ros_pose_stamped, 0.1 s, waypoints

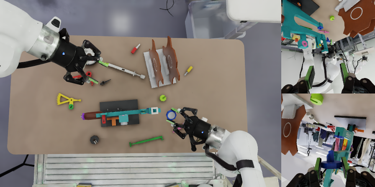R 453 -177 154, 44 83 -34, -89 36 -26, 43. L 600 106 350, -31 -70 -65, 87 -49 11, 53. Camera 476 10 1020, 8 -6 -99, 0 -100 6
right_pose: {position: {x: 0.4533, y: -0.1765, z: 0.1543}, orientation: {x: -0.517, y: 0.634, z: 0.226, w: 0.529}}
right_gripper: {position: 0.0426}
left_pose: {position: {x: 0.5995, y: 0.1057, z: 0.3503}, orientation: {x: 0.795, y: 0.437, z: -0.335, w: 0.255}}
left_gripper: {position: 0.0529}

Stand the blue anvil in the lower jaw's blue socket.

right_pose: {position: {x: 0.4502, y: -0.1684, z: 0.1435}, orientation: {x: -0.487, y: 0.670, z: 0.217, w: 0.517}}
right_gripper: {position: 0.0029}
left_pose: {position: {x: 0.5996, y: 0.1058, z: 0.3507}, orientation: {x: 0.793, y: 0.438, z: -0.336, w: 0.256}}
left_gripper: {position: 0.0530}
